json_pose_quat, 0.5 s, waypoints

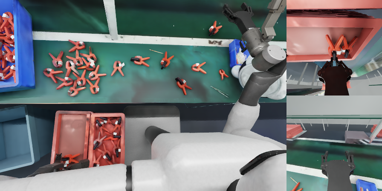R 570 -232 226, 95 14 -27, 14 -99 0, 72. L -82 556 -125, 1 34 -94, -100 5 0, 11. Camera 150 195 718, 13 -10 -99, -2 -99 10
{"right": {"position": [0.570, -0.232, 0.226], "rotation": [0.043, -0.794, -0.056, -0.604], "gripper": 0.072}, "left": {"position": [-0.082, 0.556, -0.125], "rotation": [0.123, -0.680, 0.713, 0.119], "gripper": 0.011}}

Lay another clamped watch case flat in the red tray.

{"left": {"position": [-0.082, 0.557, -0.140], "rotation": [0.124, -0.680, 0.713, 0.119], "gripper": 0.000}}
